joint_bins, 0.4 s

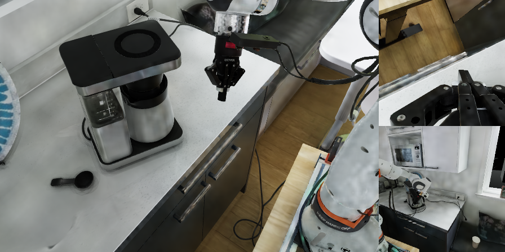R joints -7 -7 -20 -131 21 99 -9, 382 -87 352, -19 53 -83, 47 79 39, 0. Camera 96 567 1057, 33 -56 -76, -86 -51 0

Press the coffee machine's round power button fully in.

124 155 126 124 166 148 109 1
